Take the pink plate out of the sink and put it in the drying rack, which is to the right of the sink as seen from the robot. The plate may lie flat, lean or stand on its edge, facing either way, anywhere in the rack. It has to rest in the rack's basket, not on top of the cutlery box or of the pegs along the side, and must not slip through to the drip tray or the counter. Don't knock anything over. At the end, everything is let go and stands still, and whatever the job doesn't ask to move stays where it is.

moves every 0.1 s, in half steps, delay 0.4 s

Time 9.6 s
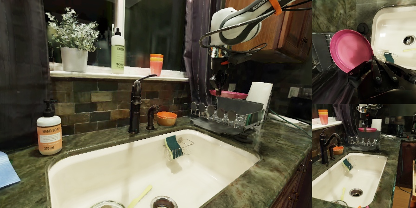C511 R583522438517597516423523440003e632426328

R574538614486496518497
R562536601487496512497
R538528571490496507497
R522518548493496505497
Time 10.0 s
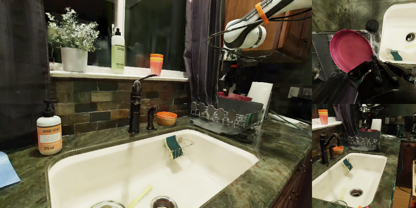C511 R600526457505600508420509441003e632430340

R505504524493496505497
R497494507495496503497
R498488497495496503497
R500486493495496503497
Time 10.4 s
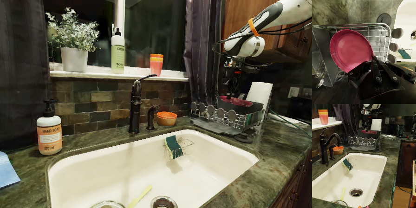C511 R609532469501600505420504440003e631436351

R499488491495498503497
R500488490494498502498
R500490493
R502494496
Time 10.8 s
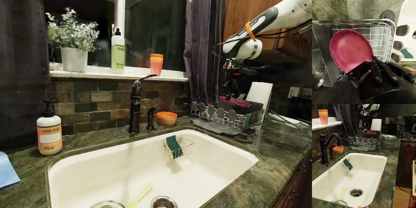C511 R609534472501600505421504439003e631438354

hold
hold
hold
hold
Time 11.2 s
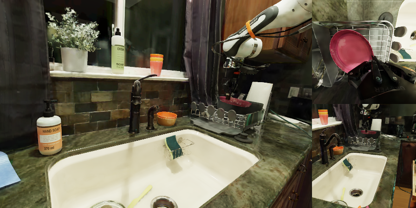C511 R609532471501600503421502439003e631438354

hold
hold
hold
hold
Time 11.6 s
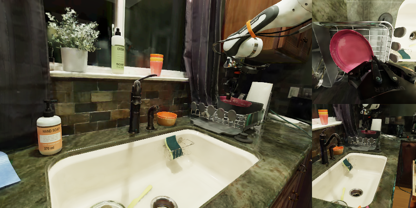C511 R610532471500600502421502439003e631438354

R505510504
R509520509
R520544518502504499498
R528562529
R526574533
R522578534504502499498
R513568528
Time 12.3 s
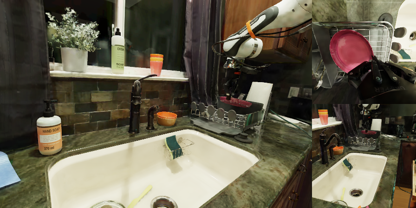C511 R611534471501600501421501439003e631439356

R505556524
R501536519
R499522516
R499510513
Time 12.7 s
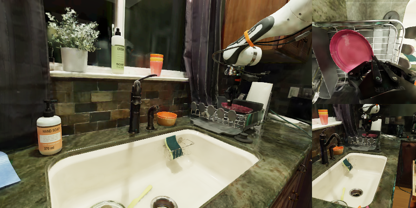C511 R615545474501600500420501440003e631442359

R499504513
R498502511
R498502511
R498502511
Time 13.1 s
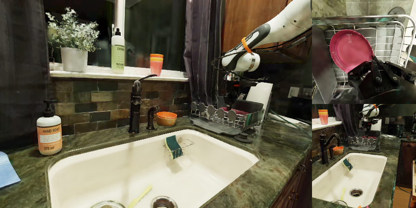C511 R615550475502600500420502441003e630444362

R498502511
R500504507
R501504504
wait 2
R502500496
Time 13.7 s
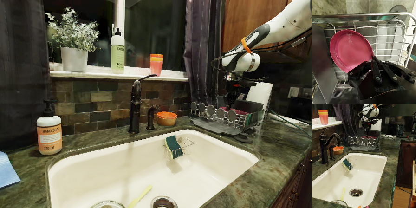C511 R615550476501600502420502440003e630444362

R502500496
R501500494
R499500496
R499498496
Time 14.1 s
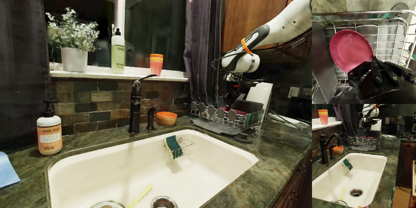C511 R615550477501600503420503440003e630444362

R499498496
R499498496
R499498496
R499498496
R499498496
R499498496
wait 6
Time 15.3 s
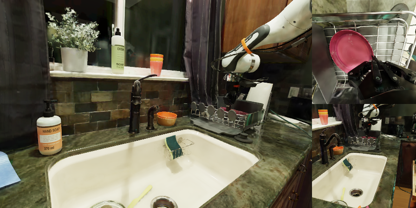C511 R615551476501600503420503440003e630444362

R500498503500500500528
R500498503500500500528
R500496503500500500525
R500496503500500500516
R501490502499500498506
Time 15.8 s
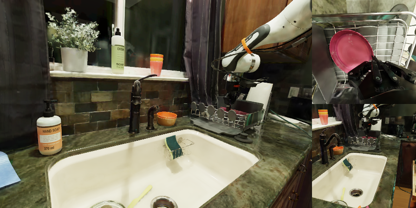C511 R615550476501600503420503440004e630444362

R500482500
R500454497499500498540
R501426494499500498540
R505396487497500500540
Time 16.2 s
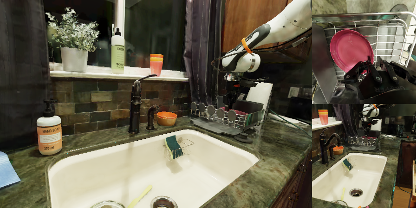C511 R615550476501600503420503440031e630444361

R509378479496500498540
R514380471496500498537
R516392467497500495528
R516424471497500495518
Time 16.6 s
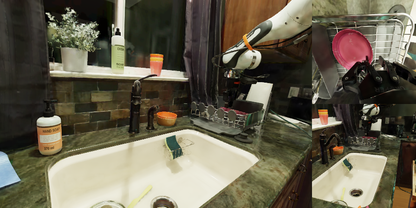C511 R614542476500600504420503440052e631441359

R515450477495500493509
R514478485495500493500
R513496491494500492500
R513504493494500492500
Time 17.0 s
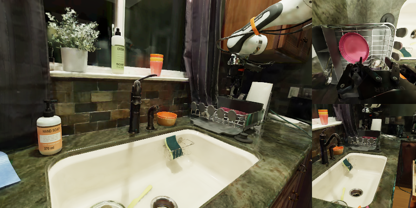C511 R615524472498600505420502440089e633436353

R512504496497500492500
R513504498497500492500
R513504498497500492500
R509504499495500493500
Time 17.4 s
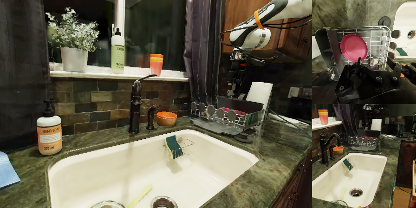C511 R615521471498600504420501440089e634435350

R506502501
R501500504
R500500507
R499500508
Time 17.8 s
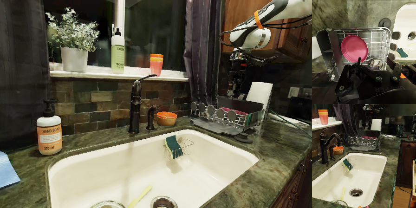C511 R616521470500600503420502440089e634435350

R500500507
R499500506
hold
hold
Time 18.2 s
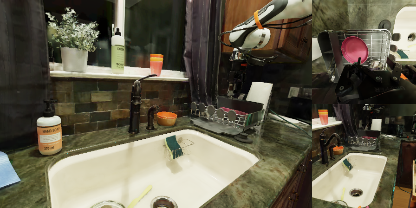C511 R617521470501600502420503440089e633435351

hold
hold
hold
hold
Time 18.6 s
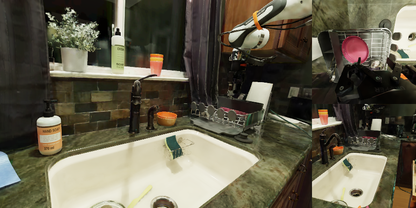C511 R617521471502600502420503440089e633436351

hold
hold
hold
hold
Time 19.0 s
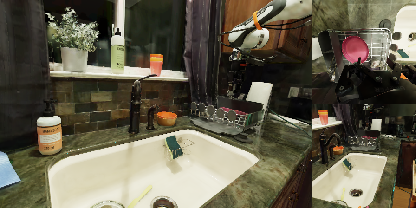C511 R617521471502600502420503440089e633436352

hold
hold
hold
hold
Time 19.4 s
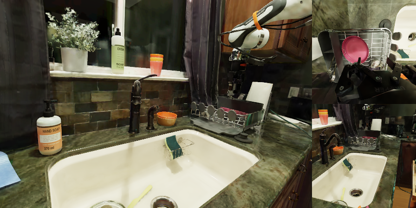C511 R617521471502600502420503440089e633436352

hold
hold
hold
hold
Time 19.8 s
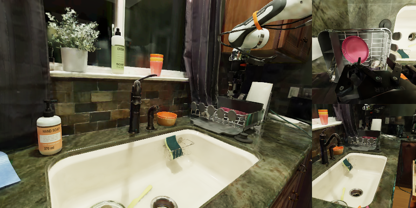C511 R617521471502600502420503440089e633436352

done
